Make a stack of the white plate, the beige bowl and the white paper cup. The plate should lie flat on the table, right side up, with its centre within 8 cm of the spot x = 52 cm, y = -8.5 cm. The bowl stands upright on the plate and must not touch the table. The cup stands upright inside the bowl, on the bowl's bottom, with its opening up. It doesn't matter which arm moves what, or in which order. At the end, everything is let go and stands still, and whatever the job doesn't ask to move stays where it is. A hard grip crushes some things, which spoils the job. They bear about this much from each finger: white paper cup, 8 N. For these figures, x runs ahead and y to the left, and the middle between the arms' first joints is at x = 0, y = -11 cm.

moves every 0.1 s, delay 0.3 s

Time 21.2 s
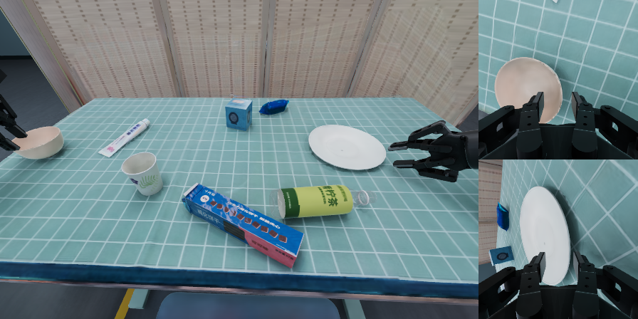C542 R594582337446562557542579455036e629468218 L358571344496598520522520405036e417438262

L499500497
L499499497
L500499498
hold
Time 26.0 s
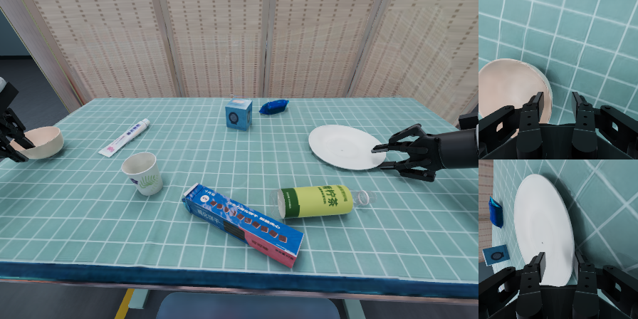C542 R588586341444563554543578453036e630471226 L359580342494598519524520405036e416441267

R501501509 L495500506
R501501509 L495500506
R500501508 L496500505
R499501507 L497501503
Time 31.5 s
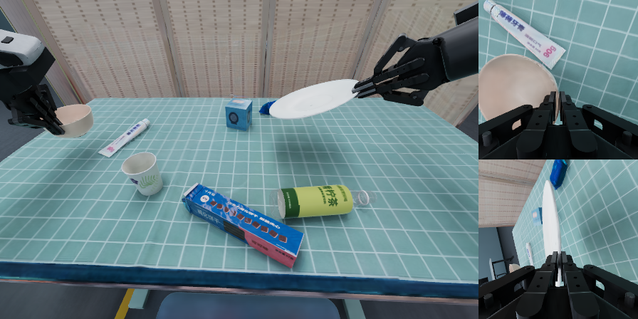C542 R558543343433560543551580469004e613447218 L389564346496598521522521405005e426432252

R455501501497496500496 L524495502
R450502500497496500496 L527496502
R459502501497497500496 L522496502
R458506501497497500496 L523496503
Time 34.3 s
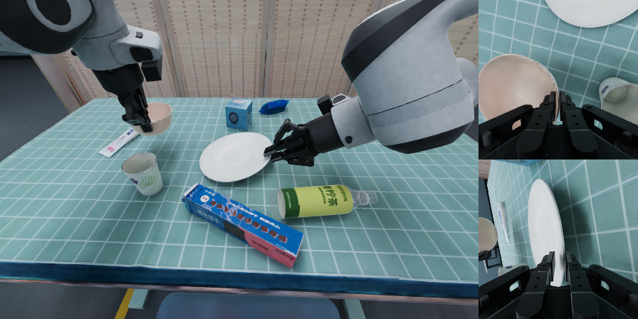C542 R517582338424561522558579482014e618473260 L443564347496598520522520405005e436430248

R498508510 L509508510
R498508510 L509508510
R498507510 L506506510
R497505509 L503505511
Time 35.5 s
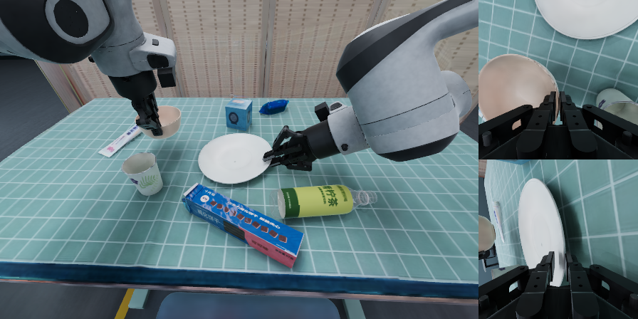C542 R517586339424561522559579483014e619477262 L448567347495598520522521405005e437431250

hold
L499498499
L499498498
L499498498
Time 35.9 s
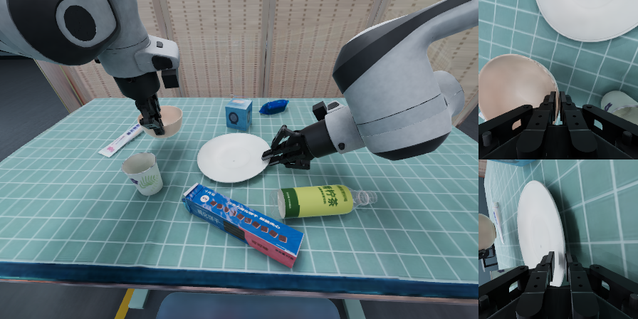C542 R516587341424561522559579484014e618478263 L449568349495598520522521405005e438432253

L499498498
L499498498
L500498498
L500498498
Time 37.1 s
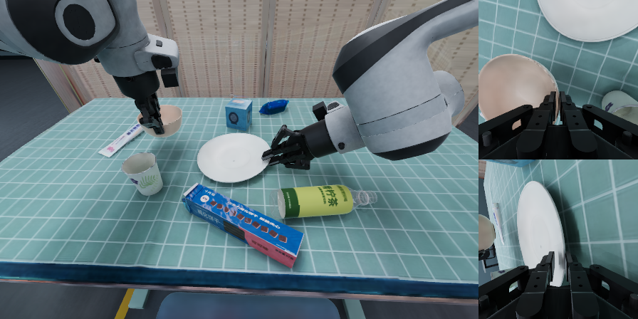C542 R516586341424561522559579483014e618478263 L448567349495598521522521405005e437432252

L500500499
hold
hold
hold
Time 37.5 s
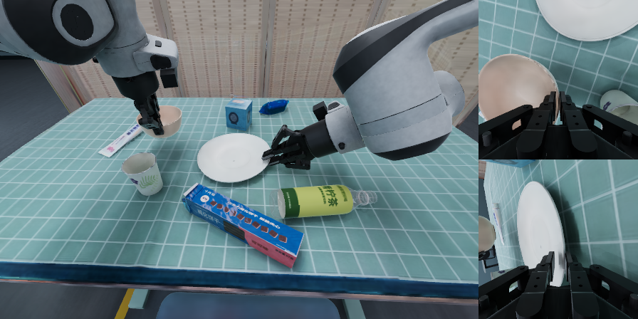C542 R517586341424561522559579483014e618478263 L448567349495598520522521405005e437431252

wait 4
R500499500500500499518
R500499500500500499518
R500499500500500499515
R500500500500500500507
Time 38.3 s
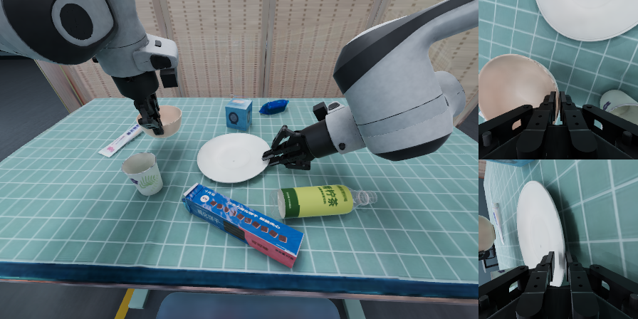C542 R517586340424561522559579483015e618477263 L448567349495598520522521405005e437431252

hold
hold
hold
hold
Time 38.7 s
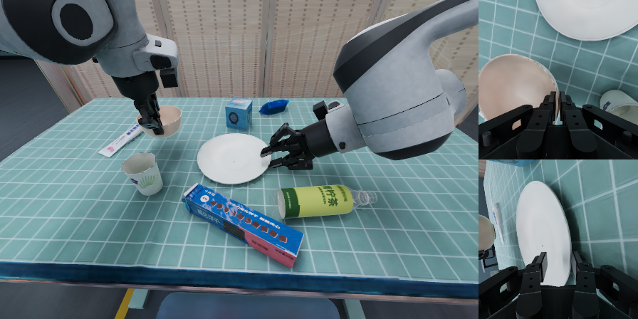C542 R517586340424561522559579483032e618477263 L448567349495598520522521405005e437431252

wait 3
L514500498
L529500495
L540501492
L549501490
L551501488499497499495
L547501488499497500495
R507494499 L546502489499497500495
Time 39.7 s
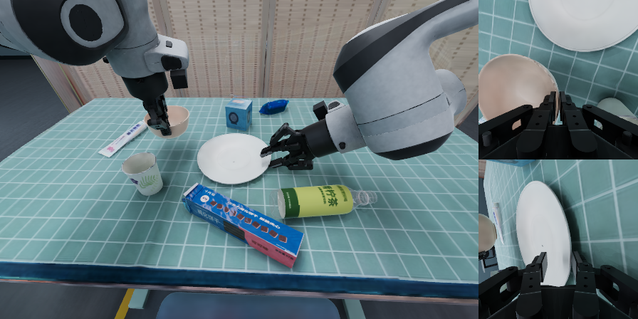C542 R517586340424561522559579483032e618477263 L457567347495598521520522404005e439431251

R513488497 L545502490499497500495
R518482495 L544502492499497500495
R519474495 L546505493499497500495
R519469496 L547507495500497501495
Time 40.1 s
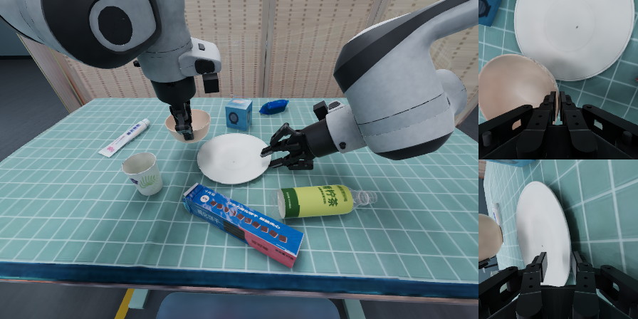C542 R518586341424561523559579483032e619476261 L471568342496598520520521404005e442431251

R517468496 L546510496499497501495
R516470502499498498500 L544517497499497501495
R515475506498498498500 L540522498499497500495
R513479508498498498500 L534524500499497500495
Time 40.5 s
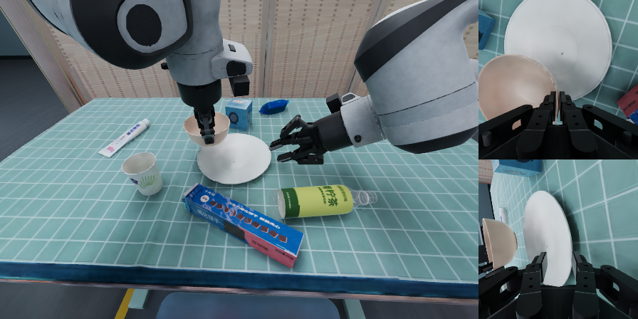C542 R523580341424560525557580483032e621473256 L482568339496598521520521404005e444432250

R510483508498498498500 L526522502499497500495
R509486511499498499500 L518521505499497500495
R507488513 L512519507
R506490513 L509518507
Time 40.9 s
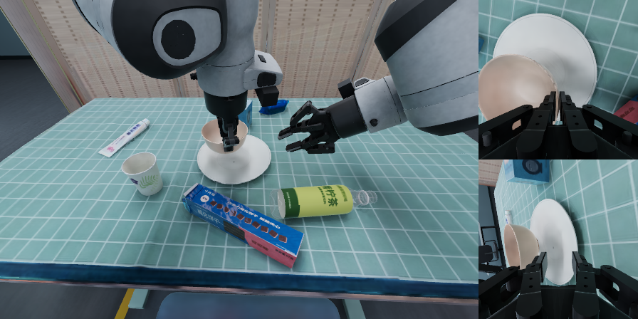C542 R528573343425561525558579483032e619467251 L494572335495598520520521404005e448433253

R505490512 L507517507
R504492511 L507516507
R504492510498497500500 L507515507
R504493510498497499500 L506514507
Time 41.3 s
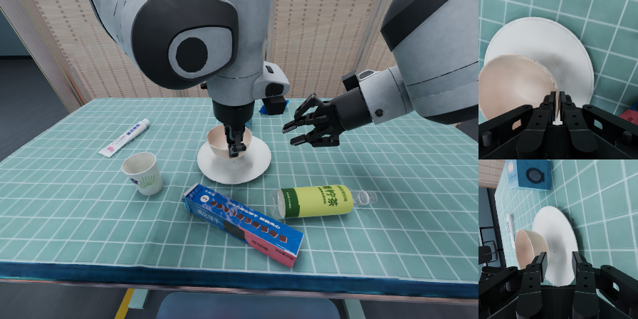C542 R530571346425561525558579483032e618465251 L495575335494598519521520404005e451435256

R504494510498498499500 L506514507
R503496508e494495503 L505512507
R501498505499498499500 L505510507
R499499503499497499500 L505508508
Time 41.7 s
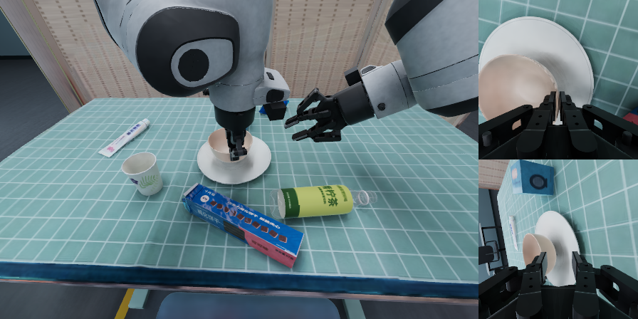C542 R531569348424560525558580482032e618464251 L495578335495598519521520404005e451436258

R499499502499497499500 L506507508
R499499502499497499500 L505507506
R499499502499497499500 L504505504
R499500502 L502503502
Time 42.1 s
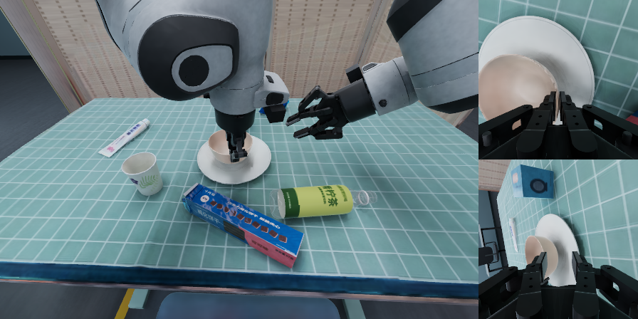C542 R532569349425561525558579482032e618464251 L496579336495598519522520404005e452437259

R500500502
hold
hold
hold
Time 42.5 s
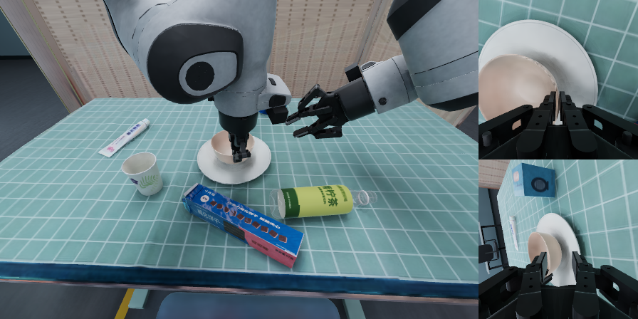C542 R532568350424561523558579483032e617464251 L497580337495598519523520405005e453438261

hold
hold
hold
hold
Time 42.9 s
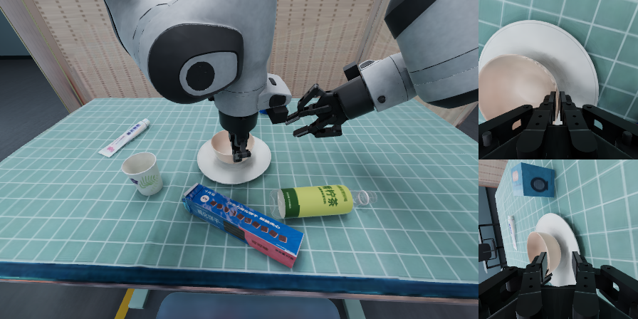C542 R532568350425562522560578483032e616463252 L497580337495598519523520405005e454438261

hold
L499500499500500500521
L499500499500500500521
L499500499500500500519
L499500499500500500511
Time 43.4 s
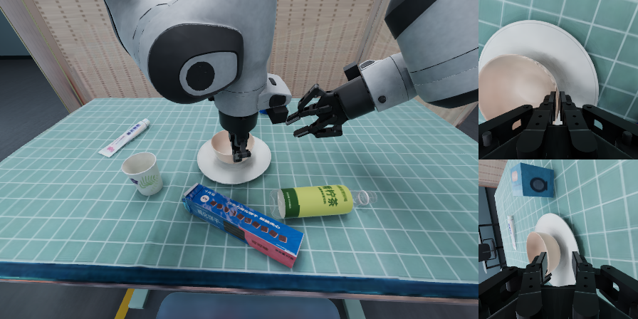C542 R532569350425562522560578483032e616463252 L497580337495598519523520405007e454438261

hold
hold
hold
hold
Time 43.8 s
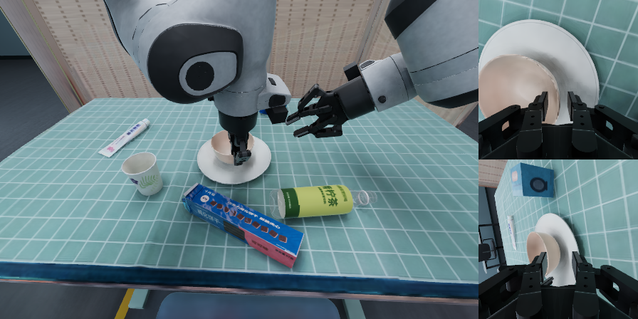C542 R532569350425562522560578483032e616463252 L497580337495598520523520405026e453438261

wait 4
L499478495500496499500
L497456490499492499500
L480446484497484498500
L463443478495478497500
L452453475495477496500
L447465474495479496500
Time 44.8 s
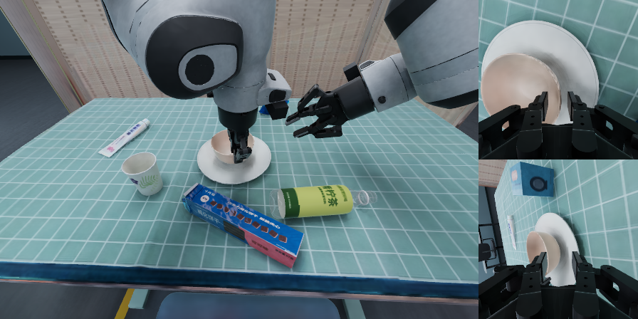C542 R532569350425562522560578483032e616463252 L497577337495598519527520406026e452436258

L451475475495481497500
L453482476494482497540
L455484477494481496540
L458485479495482496540
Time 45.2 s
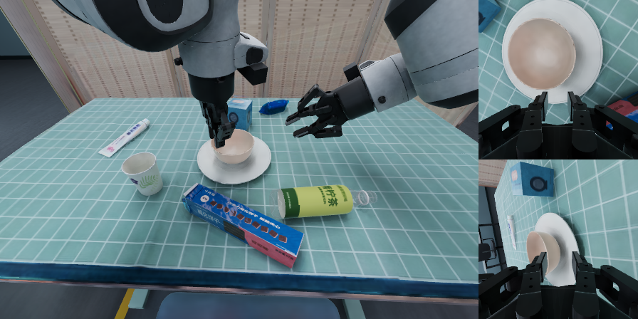C542 R532569350425562522560578483032e616463252 L484564334494599516548517414026e444430246

L457486479495481496540
L457487479495481496539
L459488480495481496531
L459493480495481495522
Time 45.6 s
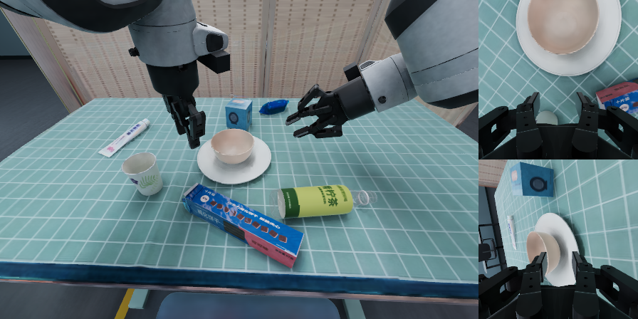C542 R532569350425562522560578483032e616463252 L470561331494599511563512424050e439428239

L461498480495481495514
L464501481495482495506
L475501483496486496500
L485506486496489496500
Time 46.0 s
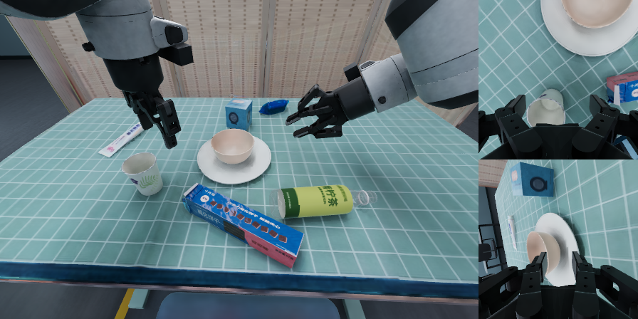C542 R532569350425562522559579483032e617463252 L454559328495600506578508438085e434427234

L494510489497490496500
L498512491497491496500
L498514494497492497500
L498514497498493497500
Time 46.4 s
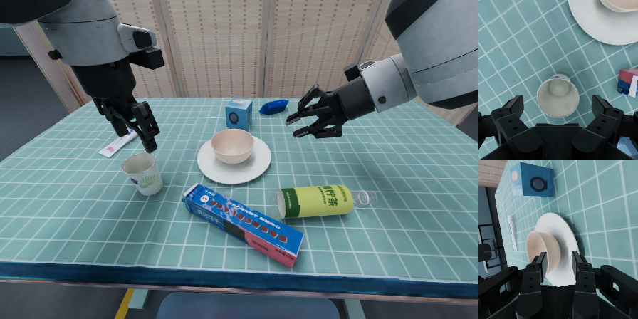C542 R532569350425562522559579483032e617463252 L446562325497600503586504448085e433427233

L499514498498494497500
L499513499498494497500
L499512499498495498500
L499512499499495498500
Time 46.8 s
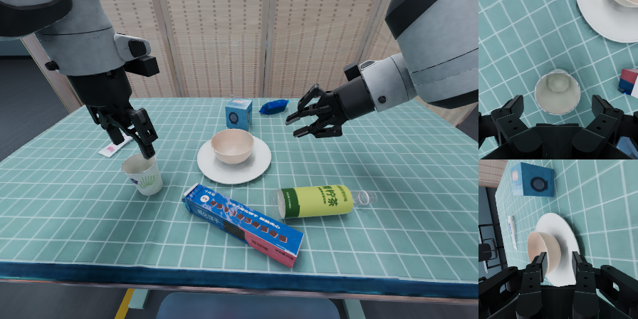C542 R532569350425562522559579483032e617463252 L445564324498600501588503453085e433427234

L500510500499495498500
L501507500499496498500
L502505500499497498500
L503503500499498498500
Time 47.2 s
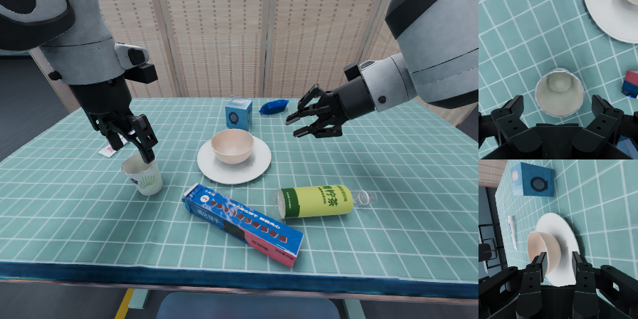C542 R532569350425562522559579483032e617463252 L443568323498600500590502457085e433428237

L503502501
L503502501
L503501501
L502501501
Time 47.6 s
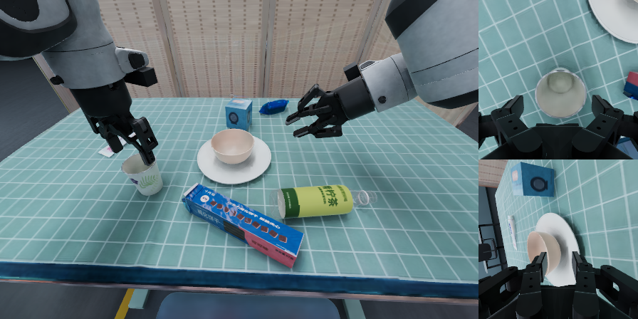C542 R532569350425562522559579483032e617463252 L443569323498600500591502459085e434428238

L502500501
L502500502
L501500502
L501500502
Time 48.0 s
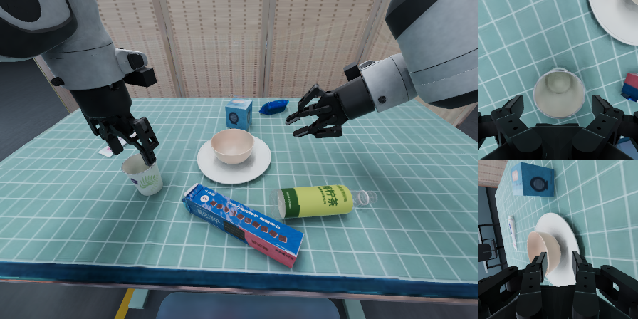C542 R532569350425562522559579483032e617463252 L444569323500600499592500461085e434428238

hold
hold
hold
hold
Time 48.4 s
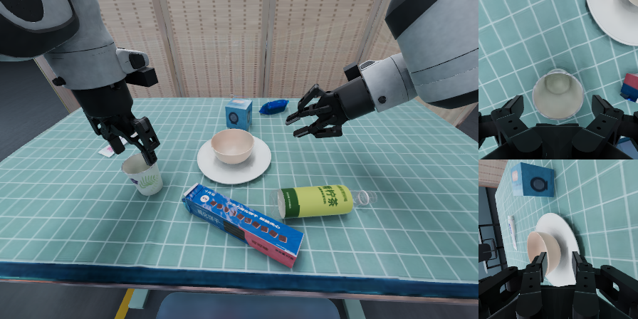C542 R532569350425562522559579483032e617463252 L444569323500600499591500459085e434428239

hold
L500506499
L501511499
L501514499
L501513499
L501512499
L501510499
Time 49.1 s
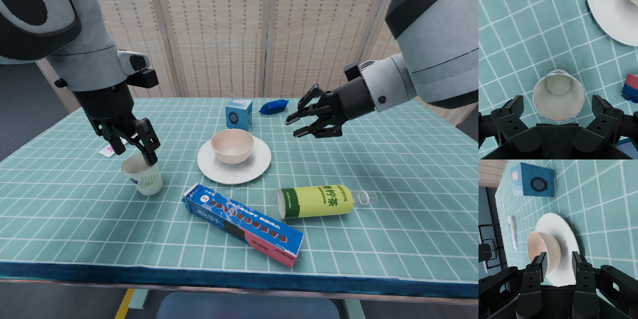C542 R532569350425562522559579483032e617463252 L444571324500600499591500460085e434428240

L501510499
L501510499
L501511499
L500509499
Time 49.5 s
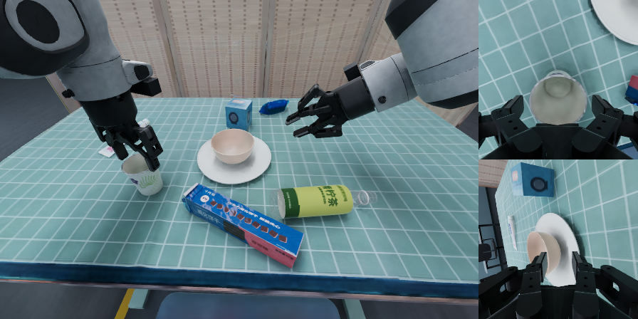C542 R532569350425562522559579483032e617463252 L444574323499600499591500460085e435429244

L500506499
L501503499
hold
hold
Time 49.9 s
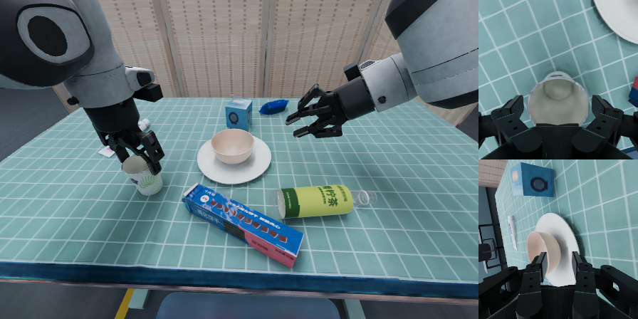C542 R532569350425562522559579483032e617463252 L444577323499600499591500460085e436430246

hold
hold
hold
L501500498501500499479
